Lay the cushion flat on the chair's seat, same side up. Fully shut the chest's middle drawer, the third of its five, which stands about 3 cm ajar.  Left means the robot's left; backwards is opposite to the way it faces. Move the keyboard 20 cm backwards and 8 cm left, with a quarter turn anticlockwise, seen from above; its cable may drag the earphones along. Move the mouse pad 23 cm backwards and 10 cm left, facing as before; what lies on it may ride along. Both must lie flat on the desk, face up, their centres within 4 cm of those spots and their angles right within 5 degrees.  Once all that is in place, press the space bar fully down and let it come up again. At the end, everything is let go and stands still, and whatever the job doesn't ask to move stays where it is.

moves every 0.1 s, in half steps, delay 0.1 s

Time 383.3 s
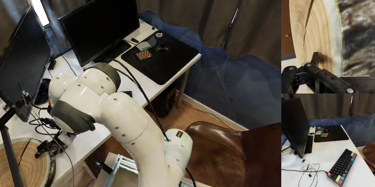C555 R374754328428547449538588528088e464617326

R490504495
R494504499
R496502501
R496502501
R496502501
R497502499
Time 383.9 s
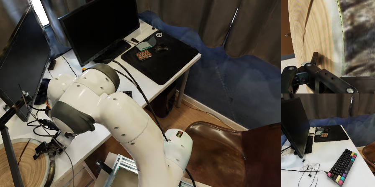C555 R373754328428547449538588527088e463618326

hold
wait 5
R498496497496500505500
R497490495492500510500
R495484496488500518500
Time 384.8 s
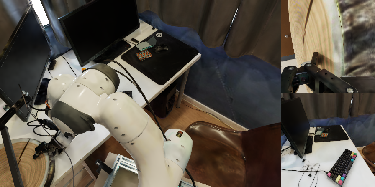C555 R373754328427547450539588526088e463618327

R494476494484498523500
R494470499483498528500
R496468505482500531500
R496466505483500533500
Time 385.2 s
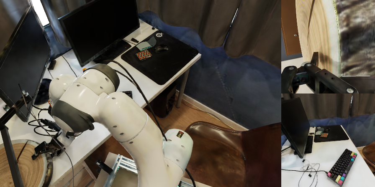C555 R372751326424535446530594518088e463621330

R497464502484500534500
R496466501486500530500
R496468501487500528500
R497474502493500522460
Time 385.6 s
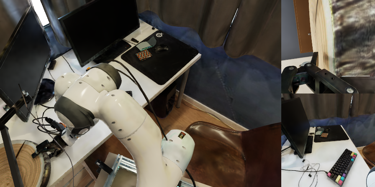C555 R371749326421524444521597511088e463624333

R498478504495500518460
R499480503497500514460
R499480503498500511460
R502478503499500510460
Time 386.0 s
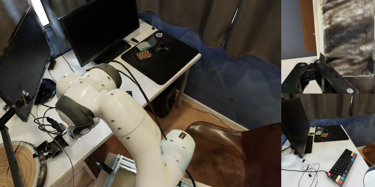C555 R371749326420521443518598510059e463625335

R502478503499500510460
R503480505499500510460
R505484504498500508460
R506490501498500504460
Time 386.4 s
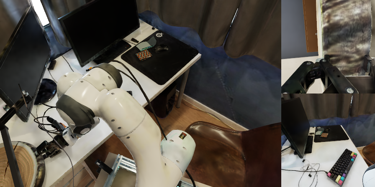C555 R370747327419517444514599510053e463625335

R505496497
R506498494
R505498492
R503498493
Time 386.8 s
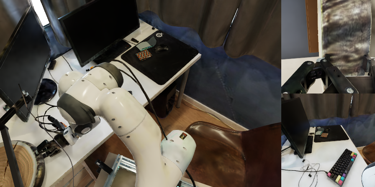C555 R371746327419516444514599509052e464625336

R517496501496500505490
R530492506493500512490
R560488518494500509490
R585488531496500505490
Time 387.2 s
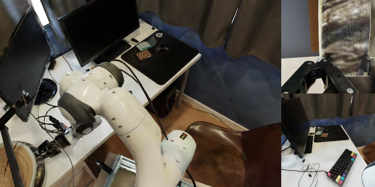C555 R373745326418512444510599506051e465626338

R609486553
R621482572
R628476586e564472539
R629472592e569472541
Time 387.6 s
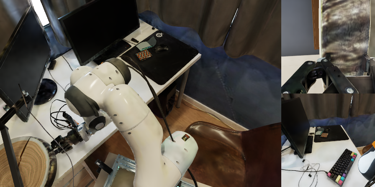C555 R392745337418510444509599505050e472625345

R629470595
R628470593
R627472592
R623476589
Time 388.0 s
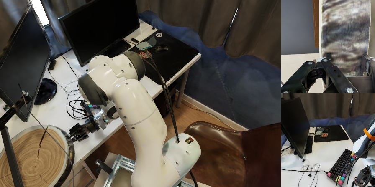C555 R412743352417510445509600505050e481624351

R616474594
R610472603502494499490
R600466624502492496490
R593462640503492493490
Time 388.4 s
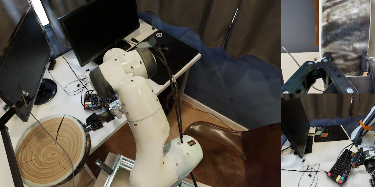C555 R429739368417510445507599507050e490623356

R582458655501490490490e553516534
R574456662501488490490e553526537
R567458657500488488490
R562464650500488488490
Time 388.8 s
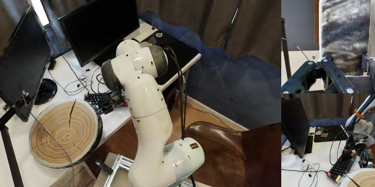C555 R441731391419514444509599510050e498625360

R551476626498490489490
R542486609498490489490
R529496577496490491490
R519502555496490491490
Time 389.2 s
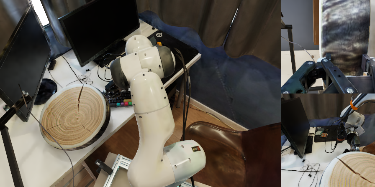C555 R447727405419516443511599512050e502628363

R509506532496490491490
R503506519496492493490
R502504513496494493490
R500504512496494493490
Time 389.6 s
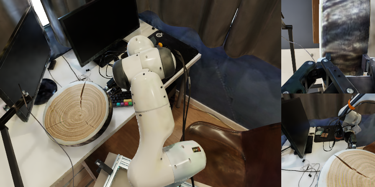C555 R448727408421516441511599512050e503631365

R502502511497496492490
R502500511497496492490
R501500509497496492490
R501500504497496495490
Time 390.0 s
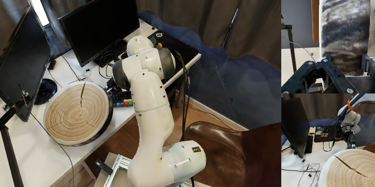C555 R448727409422517440513599511050e503632366

hold
R497504499
R498506497
R498504497
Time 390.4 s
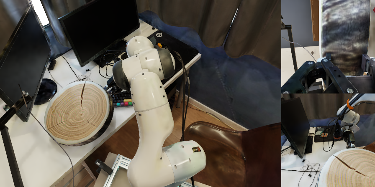C555 R448727409423517439514599510050e502633366

hold
hold
hold
hold
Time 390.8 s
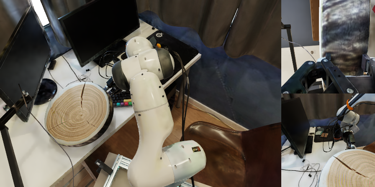C555 R449728409423517439514598510050e503633366

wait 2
R517494503503500501490
R535490506503498501490
R584482512506494498490
R624476517508488497490
R658470523509486496490
R674468530509486496490
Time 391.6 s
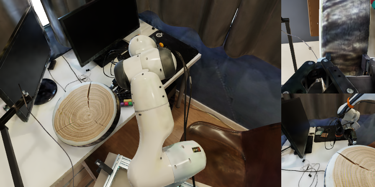C555 R463725410427521435517598512050e506633367

R680470531511486498490
R677474530511484498490
R674480530511482498490
R672484529508480497490
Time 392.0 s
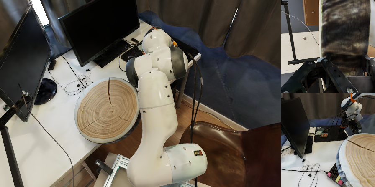C555 R494718414433527431520596518050e518636369

R672490526509476496490
R675494527509474496490
R679504515512466497490e592602521
R681512506512458497490
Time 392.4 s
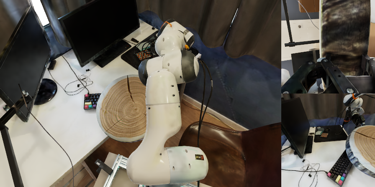C555 R521714416443532425521595524050e528644371

R680528487515446497490
R676542476516436499490
R662560456517424501490
R649570443516416502490
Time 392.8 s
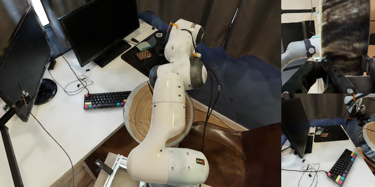C555 R548719410469539414515592536050e532650373

R629582430513410501490
R610584416509406503490
R584584398503406505490
R564582382500406507490
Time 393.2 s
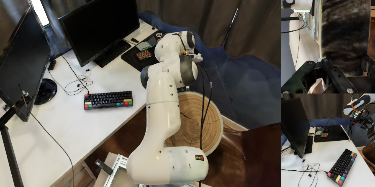C555 R566732405508545411502589545050e522646372

R545586361494408509490e404364444
R533596335487410509490e416376440
R523614308478412507490
R515630297474412507490
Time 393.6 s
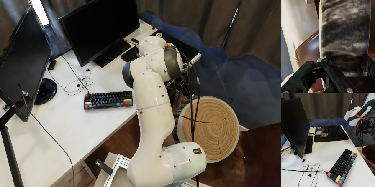C555 R574745398549544425485589542049e507636368

R506642305473412503490
R500644335481412500490
R490646378486420497490
R486654402487426494490
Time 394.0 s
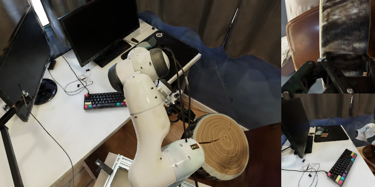C555 R577769370581533451474594520049e493641365

R485664422487438487490
R487676432486446483490
R490682444489454479490
R492688455489458479490
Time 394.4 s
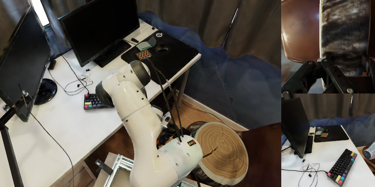C555 R574791359593522471479597508049e481662363

R497660473492470484490
R500628486492480488490e502646482
R504596495495490492490e523604492
R500578500497496495490
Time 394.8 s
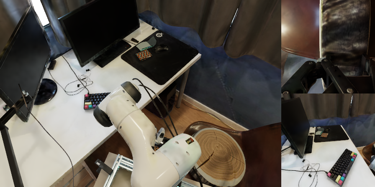C555 R574809357597515482486599504049e476684360

R498560497
R496552491
R495542484e535524513
R494534480496504505490e533514514
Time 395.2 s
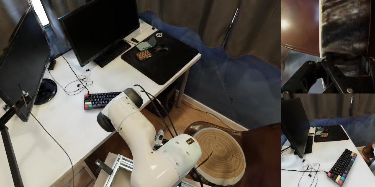C555 R574813359598512483489599504049e478690360

R496530479496504505490
R496526479497504507490
R495526477497504507490
R494524476495504508490
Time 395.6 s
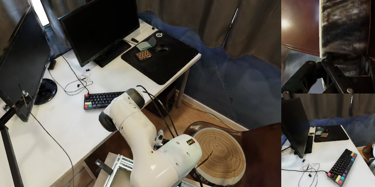C555 R574814359598512482489599504048e480691360

R495522477497504507490
R497516485
R497510492
R499506498
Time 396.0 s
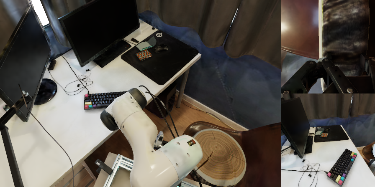C555 R574816357597513481487599503047e481691361

hold
hold
hold
R500500500498498501533
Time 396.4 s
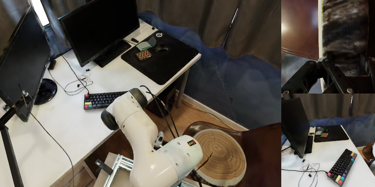C555 R573817357597514480487599503047e482691361

R500500500498498501533
R500500500498498501533
R500498500500498500525
R501496502500500500516
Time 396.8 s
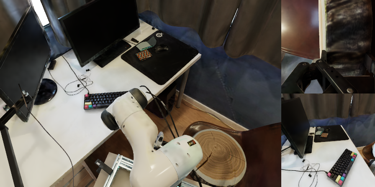C555 R574817356597514481486599503072e482691361

R499496503500500500508
R499496503
R499496503
R499496503
R499496503
R499496503
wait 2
R485496503499498503500
R473494506501496504500
R451476513501494521500
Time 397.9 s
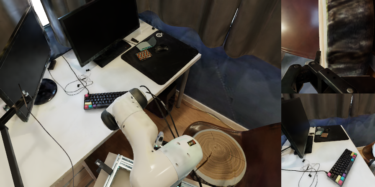C555 R572817358597516482484599503080e481688362

R433458515503490534500e479382516
R442422517506490556500
R454388513508494571500
R465358509509498583500
